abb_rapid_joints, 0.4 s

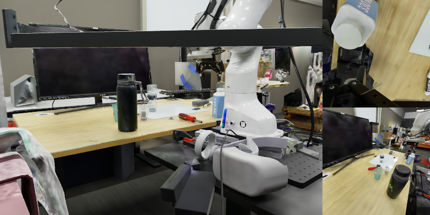R joints 14 -18 -47 -155 -45 145 80, 359 -238 181, 4 -27 -96, 97 23 -3, 87. Camera -585 776 286, 80 -58 -18, -59 -81 0
MoveAbsJ [14.5,-17.5,-46.7,-154.7,-45.1,144.6,79.7], vmax, fine, tool0;
g_MoveTo 86.5;

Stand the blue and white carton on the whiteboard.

MoveAbsJ [8.0,-32.5,-43.6,-160.3,-46.7,135.5,79.5], vmax, fine, tool0;
g_MoveTo 86.6;
